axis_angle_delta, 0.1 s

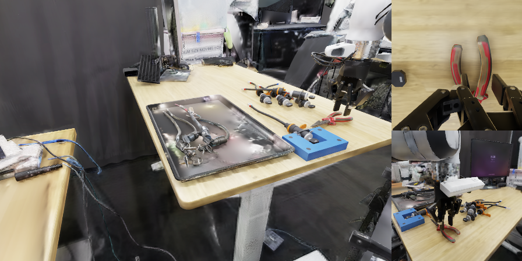R 384 -262 46, 0 -1 -100, -93 36 0, 36. Camera 206 534 346, 66 -58 -48, -67 -74 -3

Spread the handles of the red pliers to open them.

position: -1.3 -0.2 0.0; rotation: 0.73 -0.12 0.68 1.5; gripper: 3.6
